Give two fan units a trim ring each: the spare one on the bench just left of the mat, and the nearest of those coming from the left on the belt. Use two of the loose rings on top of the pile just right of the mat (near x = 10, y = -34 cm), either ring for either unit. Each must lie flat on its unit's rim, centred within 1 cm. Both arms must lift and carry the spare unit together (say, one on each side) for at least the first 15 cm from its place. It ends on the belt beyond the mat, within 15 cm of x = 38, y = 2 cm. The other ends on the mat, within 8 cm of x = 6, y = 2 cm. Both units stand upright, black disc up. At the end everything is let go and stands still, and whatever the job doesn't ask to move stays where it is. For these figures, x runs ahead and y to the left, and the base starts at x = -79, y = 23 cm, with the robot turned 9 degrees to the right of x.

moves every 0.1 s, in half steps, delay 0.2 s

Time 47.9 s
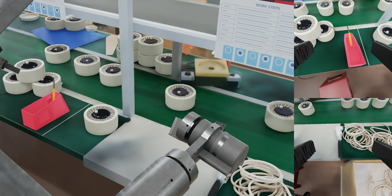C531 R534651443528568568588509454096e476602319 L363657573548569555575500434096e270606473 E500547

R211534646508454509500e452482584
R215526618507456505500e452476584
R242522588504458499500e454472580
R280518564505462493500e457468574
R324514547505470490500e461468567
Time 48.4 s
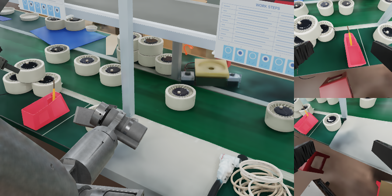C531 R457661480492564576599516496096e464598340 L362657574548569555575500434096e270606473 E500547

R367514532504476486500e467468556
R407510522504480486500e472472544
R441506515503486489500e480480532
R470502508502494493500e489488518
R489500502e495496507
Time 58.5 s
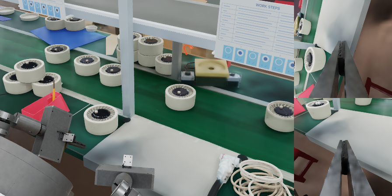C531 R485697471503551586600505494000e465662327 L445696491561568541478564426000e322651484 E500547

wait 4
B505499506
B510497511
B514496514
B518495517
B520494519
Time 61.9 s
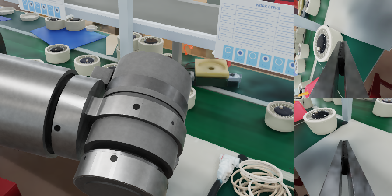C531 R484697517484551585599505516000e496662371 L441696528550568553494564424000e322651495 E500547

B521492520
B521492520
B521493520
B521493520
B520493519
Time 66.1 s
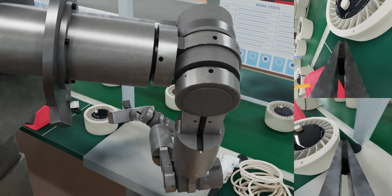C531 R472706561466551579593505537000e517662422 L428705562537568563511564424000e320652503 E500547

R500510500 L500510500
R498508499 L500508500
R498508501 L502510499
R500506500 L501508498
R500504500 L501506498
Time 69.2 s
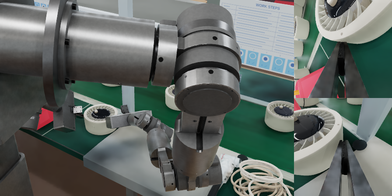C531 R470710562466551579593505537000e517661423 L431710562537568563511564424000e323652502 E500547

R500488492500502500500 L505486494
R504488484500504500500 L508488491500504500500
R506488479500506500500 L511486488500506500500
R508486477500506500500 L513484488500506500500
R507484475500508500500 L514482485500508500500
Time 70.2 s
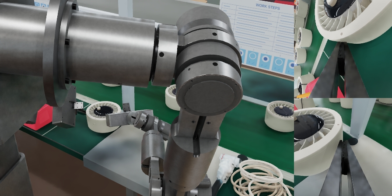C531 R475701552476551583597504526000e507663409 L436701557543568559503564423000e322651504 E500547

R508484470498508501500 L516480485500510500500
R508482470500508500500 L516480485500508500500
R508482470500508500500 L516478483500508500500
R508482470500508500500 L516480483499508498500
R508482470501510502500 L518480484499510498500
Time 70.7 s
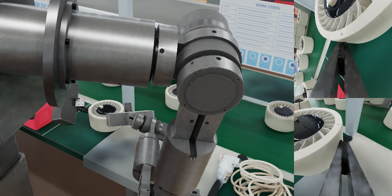C531 R478696544483551584598504518000e499662399 L440695552547569555496564423000e323650505 E500547

R508482470501510502500 L518480484500510500500
R508482470498508501500 L516478483502508499500
R508484472498508501500 L516478483502508499500
R508482472500508500500 L518480482500510500500
R508482470500508500500 L518480482499510498500
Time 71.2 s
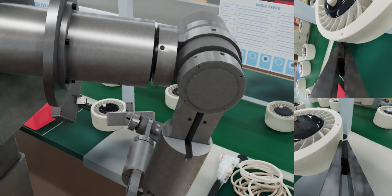C531 R481691536490551585600504509000e492659390 L444690548552568551490565424000e324649506 E500547

R505486475501506502500e492496475 L515482487499506498500
R502490480501506502500e500500481 L512486490500506500500
R501494491 L508492493
L503498497
hold
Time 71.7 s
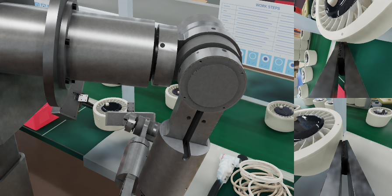C531 R483687531495551586600505503000e488657384 L447686545555568548485564425000e325648508 E500547

hold
B505497497
B509494495
B513491493
B515488492
B516486491
B516485490
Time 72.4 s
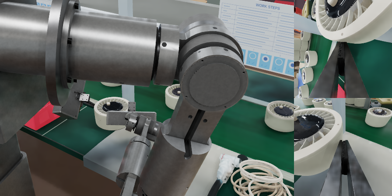C531 R485687532496551586600505502000e490657385 L449686546556568547485565425000e327648510 E500547

B516485490
B516485490
B516485490
B516485490
B516485490
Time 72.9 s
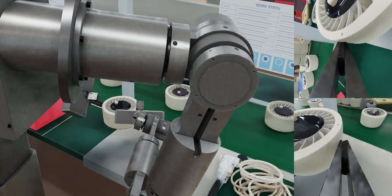C531 R494687533498551586600505500000e495657387 L458686549557568546483565426000e335648515 E500547

B516485490
B516485490
B517485490
B517485489
B517485489
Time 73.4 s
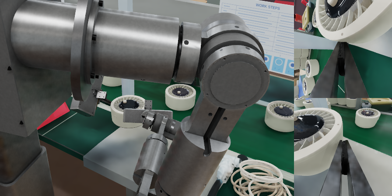C531 R501687535499551586600505498000e499657388 L465686551558568545481565426000e342648519 E500547

B516485489
B516485490
B516485490
B516485490
B516485490
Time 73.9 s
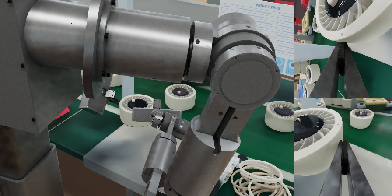C531 R509687536501551586600505496000e504657389 L473686553559568544480565426000e349648524 E500547

B516485490
B516485490
B517485490
B517485489
B517485489
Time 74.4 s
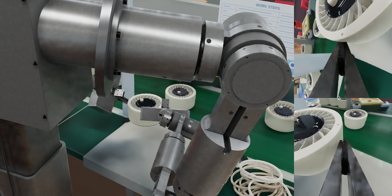C531 R517687537503551586600505494000e508657390 L482686554560568542478565427000e357648528 E500547

B517485490
B516485490
B516485490
B516485490
B516485489
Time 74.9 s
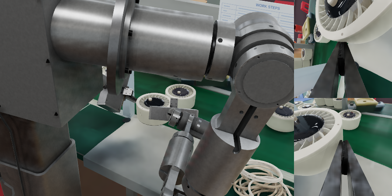C531 R525687538505551586600505492000e513657392 L490686556560568541477565427000e365648532 E500547

B516485490
B516485490
B516485490
B517485490
B517485490
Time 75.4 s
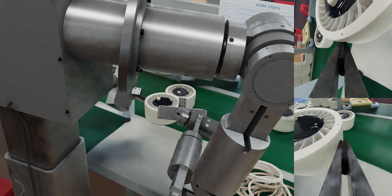C531 R534687538507551586599505489000e519657393 L499686557561568540475565428000e373648537 E500547

B517486492
B518487495
B518488498
B519489500
B519489500
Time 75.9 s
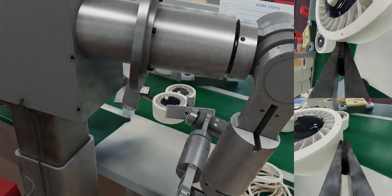C531 R540687540508551586599505488000e523657394 L506686559562568539474565428000e380648540 E500547

B519489501
B519489501
B519489501
B520489502
B520488502
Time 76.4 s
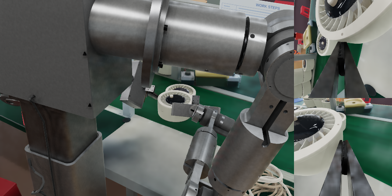C531 R546687544508551586599505488000e529657398 L512686563562568539474565428000e385648544 E500547

B520488502
B520488502
B519488502
B519489502
B519489502
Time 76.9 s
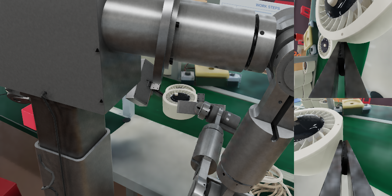C531 R551687548508551586599505488000e534657402 L517686567562568539474565428000e390648548 E500547

B519489502
B519489502
B519489502
B519489502
B520488503
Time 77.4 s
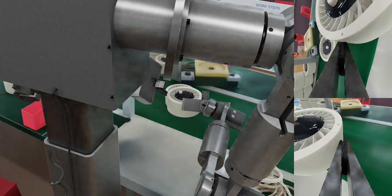C531 R555687552508551586599505488000e539657406 L521686571562568539474565428000e395648552 E500547

B520488503
B520488503
B520488503
B520488503
B519488503
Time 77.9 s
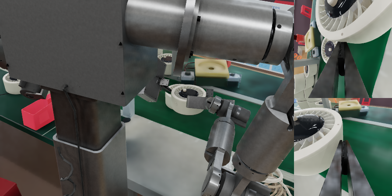C531 R560687556507551586599505489000e544657410 L526686575562568539475565428000e400648555 E500547

B519488503
B519488502
B519488502
B520488503
B520488502
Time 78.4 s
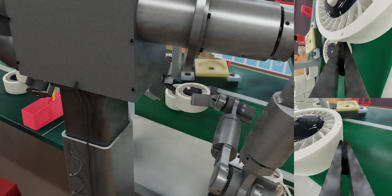C531 R564687560507551586599505489000e549657414 L530686579561568540475565428000e404648559 E500547

B522488502
B520491501
B520491502
B515493502
B510495501
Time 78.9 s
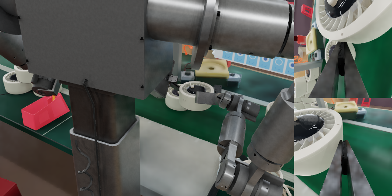C531 R568687564507551586599505490000e553657417 L534686582561568540475565428000e408648561 E500547

B506496501
hold
hold
hold
hold
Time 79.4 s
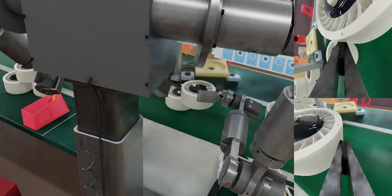C531 R570687565507551586599505490000e555657419 L535686584561568540475565428000e410648563 E500547

R499504498 L505502496
R502508495 L506506493
R504514489 L509514487
R507520486 L512518483
R509522485e527510483 L512518483
R509520485e529510482 L514518483
R509520485 L513520481
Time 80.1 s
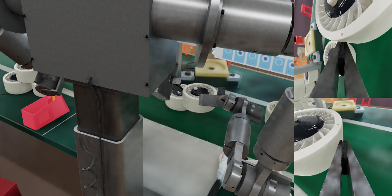C531 R572691562507550586599505490000e559659416 L538691581561568540475565428000e411649560 E500547

R508522483 L511520482
R508522483 L512518483
R506514489 L509512487
R506514489 L511514486
R507520486 L512518483
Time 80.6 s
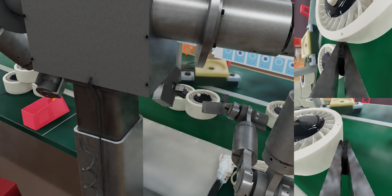C531 R575696559507551586599505490000e564660412 L540695578561568540475565428000e414649557 E500547

R509522485 L511518482
R509520485 L514518483
R509520485 L514518483
R509520485 L513518481
R509522485 L513518481
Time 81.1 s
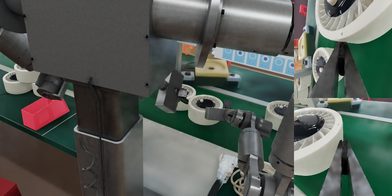C531 R578701555507550586599505490000e569661408 L543700574561568540475565428000e416648553 E500547

R506516489 L509512487
R504516489 L509514487
R505520487 L511520486
R504516489 L508514488
R502520495 L505516491
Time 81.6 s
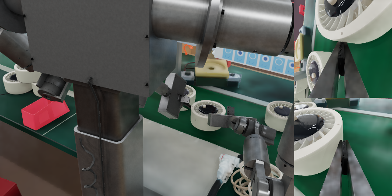C531 R580706551507550586599505490000e573661405 L546705571561568540475565428000e419648550 E500547

R500526496 L506524493
R499516498 L504514494
R497508499 L502506495e502496510
R497508499 L503508497e503496512
R498506501 L503504501
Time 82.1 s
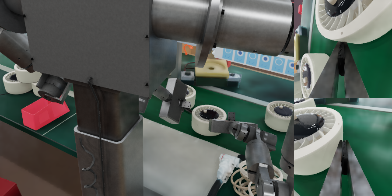C531 R581710550507551586599504490000e575661404 L546710569561568540475564427000e420648549 E500547

R500504500 L500502500
R505500496 L495498502
R508498494 L491498504
R509470496 L491470504
R507440497 L493440503
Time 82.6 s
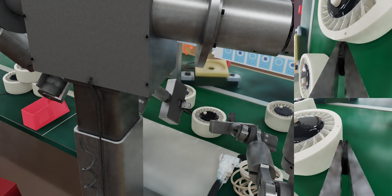C531 R582711550506551586599505490000e575661404 L546710570562568540475565428000e419647551 E500547

R498444521 L494428496
R490454546 L495424489
R488452556 L499422487
R488452556 L499422487
R490452555 L498422486
